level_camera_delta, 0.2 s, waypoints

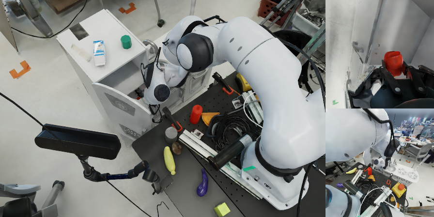R -132 1128 615, -33 86 39, -74 -49 45, 42. Camera 1212, -2 90 44, 100 2 0

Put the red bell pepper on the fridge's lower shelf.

R489530510514501499460
